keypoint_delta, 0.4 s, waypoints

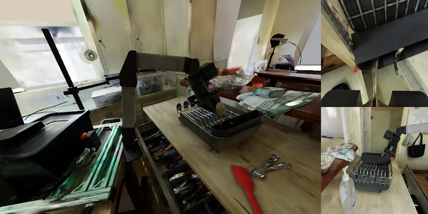R 208 220 346, 38 79 -48, 93 -32 20, 9. Camera 452, -5 43 90, 99 11 0

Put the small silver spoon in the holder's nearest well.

R509533506509496501492502497
